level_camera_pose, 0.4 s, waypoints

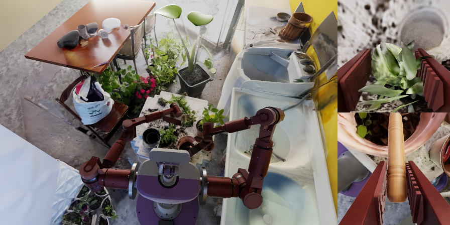R 204 1210 469, -8 99 14, 84 -1 54, 15. L 40 1366 762, 0 100 0, 95 0 -32, 40. Camera 1383, 1 84 55, 100 -1 0
R551802367492599514584499554015 L510841441500600500595500468040

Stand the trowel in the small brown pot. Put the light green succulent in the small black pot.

R551800367492599515583498555006 L510836441501600500594499467036
